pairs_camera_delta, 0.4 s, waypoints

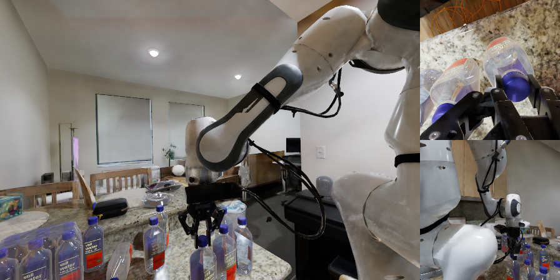R -21 285 468, 2 100 -1, -95 2 -30, 31. Camera 455, -3 -100 0

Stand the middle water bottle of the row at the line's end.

position x=-4 y=+1 z=+13 rotation rx=+1.1 ry=+1.6 rz=-0.4 grip=-31
